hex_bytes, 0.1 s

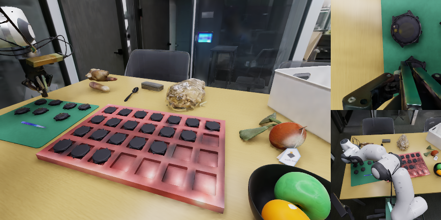R -573 285 713, 1 100 1, -32 1 -95, 0. Camera 330, -1 47 88, 100 2 0

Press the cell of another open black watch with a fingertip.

85B7EB819800800800FFD
